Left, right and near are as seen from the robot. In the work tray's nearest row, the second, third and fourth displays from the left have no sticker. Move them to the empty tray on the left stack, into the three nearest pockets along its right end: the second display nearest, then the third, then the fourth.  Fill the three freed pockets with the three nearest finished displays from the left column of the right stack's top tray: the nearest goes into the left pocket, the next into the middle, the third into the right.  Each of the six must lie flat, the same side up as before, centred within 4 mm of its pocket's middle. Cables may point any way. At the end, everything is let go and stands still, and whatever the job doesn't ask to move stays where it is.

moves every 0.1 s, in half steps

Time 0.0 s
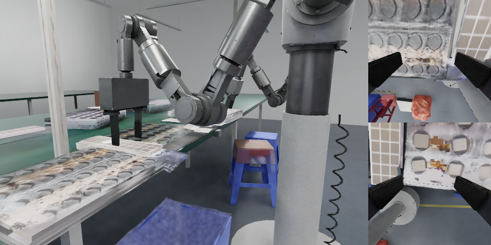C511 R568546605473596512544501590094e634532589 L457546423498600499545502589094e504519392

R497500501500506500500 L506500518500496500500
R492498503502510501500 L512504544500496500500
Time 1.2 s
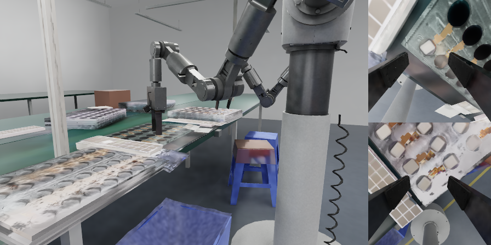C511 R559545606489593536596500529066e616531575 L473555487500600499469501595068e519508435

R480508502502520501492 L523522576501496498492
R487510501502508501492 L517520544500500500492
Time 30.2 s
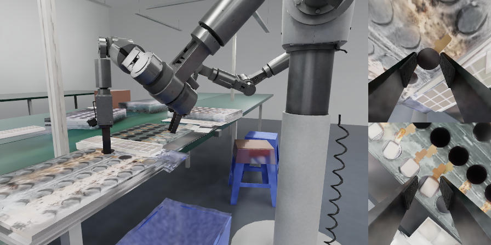C511 R486561519463592487469501595038e584512556 L437558436499600499471501596038e482498376

R500510500 L500510500
R500506500 L501508498
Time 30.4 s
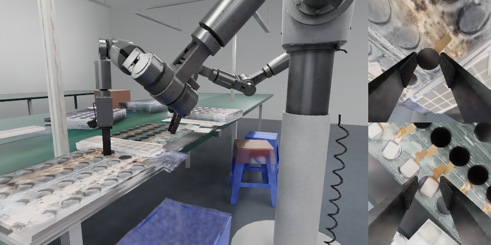C511 R486562518463592487469501595038e584512556 L437559436499600499471501596038e483498376

hold
hold
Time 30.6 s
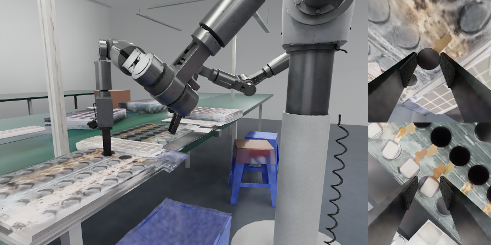C511 R486562518463592487469501595038e584513556 L437560436499600499471501596038e483498376

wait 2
R502508501 L498506504
R502514501 L500512506
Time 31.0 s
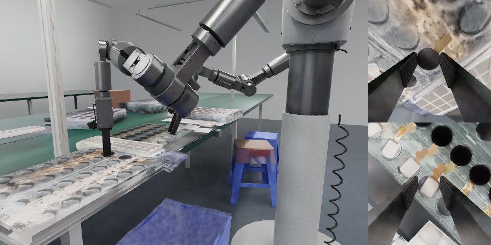C511 R486563518463592487468501595038e584513556 L437560436499600499471500596038e483499376

R501510503 L500508504
R500504500
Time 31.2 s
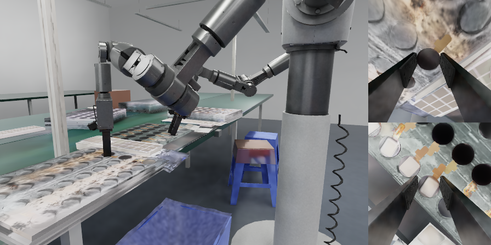C511 R486563518463592487468501595038e585513556 L437561436499600499471500596038e483499377

hold
hold
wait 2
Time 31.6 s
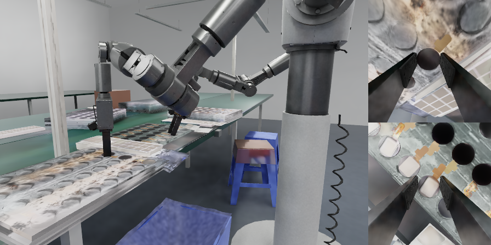C511 R486564518463592487468501595038e585513556 L437561436499600499471500596038e483499377

R502500501500500500514 L500500500500500500514
R500500500500500500508 L500500500500500500508
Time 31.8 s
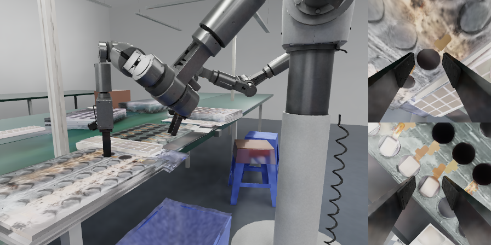C511 R486564518463592487468501595047e585513556 L437561436499600499471500596048e483499377

hold
hold
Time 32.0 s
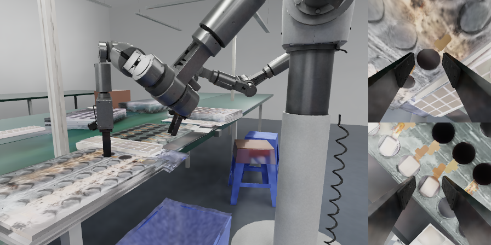C511 R486564518463592487468501595046e585513556 L437561436499600499471500596047e483499377

hold
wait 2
R500488500 L503486499
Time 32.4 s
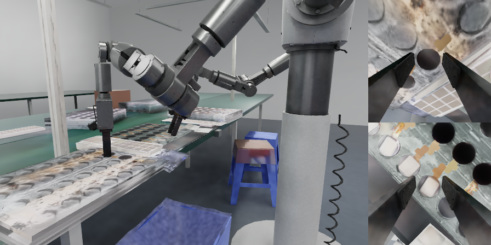C511 R486564518463592487468501595046e585513556 L437561436499600499471500596047e483499377

R500476500 L503472499
R506458496500500500513 L517452490500500500515
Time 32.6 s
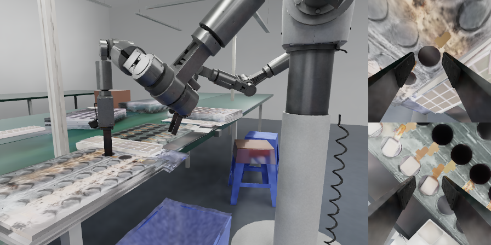C511 R487561518463592487468500595051e584512556 L439558436500600499472501596052e483498376

R510444491500500500513 L534436481500500500515
R517434485500500500529 L550434473500500500528
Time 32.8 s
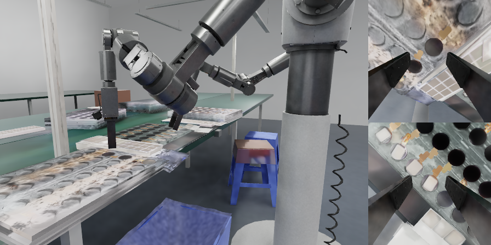C511 R488555518463592488468500595068e583511556 L443550434499600499472500596071e482498374

R523428481500500500526 L560430469500500500524
R516448487500500500517 L544450477500500500514
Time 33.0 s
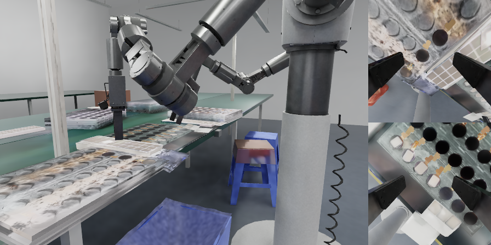C511 R490547516463592487468500595088e582510556 L449543432499600500472500596089e483498372

R509470493500500500509 L526472485500500500508
R506486496 L513486495e506508502
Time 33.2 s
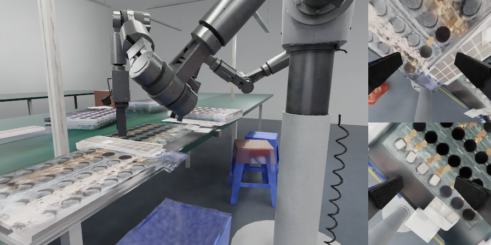C511 R491545515464592488468500595094e581509556 L451540430499600499471500596093e483498371

R501496498 L503496499e505508504
hold
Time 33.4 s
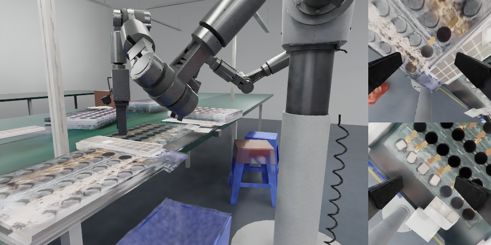C511 R491545515463592488468500595094e581509555 L451540429499600499471500596093e483499371

hold
hold
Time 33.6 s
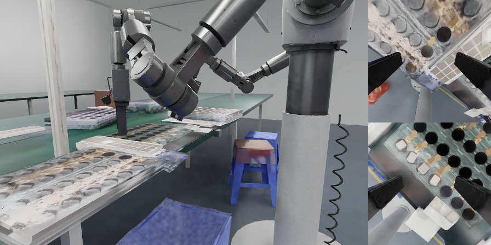C511 R491545515463592487468500595094e581509555 L451540429499600499471500596093e483499371

hold
hold
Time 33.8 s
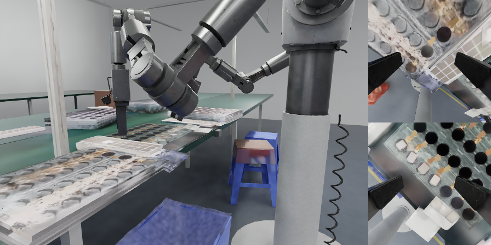C511 R491545515463592487468500595094e581509555 L451540429499600499471500596093e483499371

hold
hold
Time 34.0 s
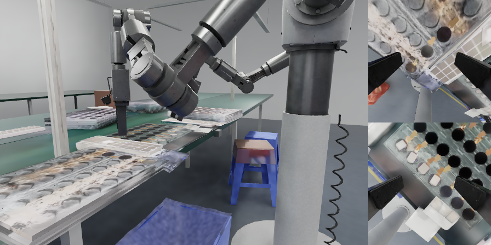C511 R491545515463592487468500595094e581509555 L451540429499600499471500596093e483499371

hold
hold
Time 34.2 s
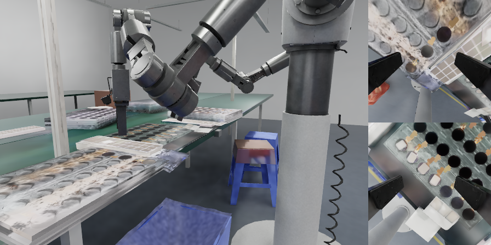C511 R491545515463592487468500595094e581509555 L451540429499600499471500596093e483499371

hold
hold
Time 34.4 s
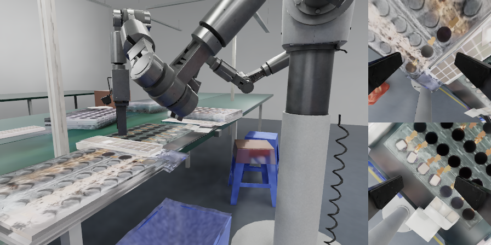C511 R491545515463592487468500595094e581509555 L451540429499600499471500596094e483499371

hold
hold
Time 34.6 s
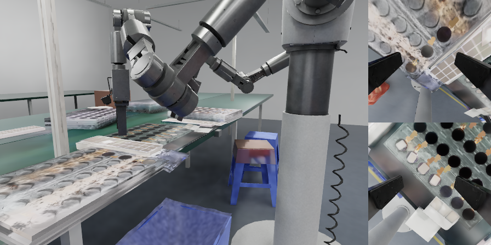C511 R491545515463592487468500595094e581509555 L451540429499600499471500596094e483499371

done
